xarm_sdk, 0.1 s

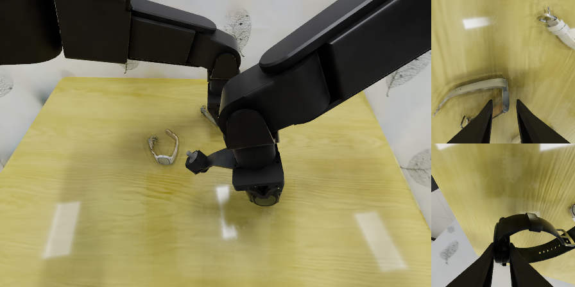R 319 -56 114, -29 -28 -92, 96 -9 -28, 18. L 540 15 34, -15 5 -99, -99 -1 15, 29. Base. Camera 219 24 443, 51 1 -86, 0 -100 -1
right.set_servo_cartesian([319.1, -55.8, 113.6, -163.0, 16.9, 89.5])
right.set_gripper_position(150)
left.set_servo_cartesian([539.5, 14.9, 33.7, 171.1, 3.1, -90.0])
left.set_gripper_position(245)
base.move(0.0, 0.0, 0.0)

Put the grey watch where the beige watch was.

right.set_servo_cartesian([319.2, -55.7, 113.7, -163.0, 16.9, 89.5])
right.set_gripper_position(0)
left.set_servo_cartesian([540.0, 15.4, 32.0, 171.0, 3.1, -89.9])
left.set_gripper_position(252)
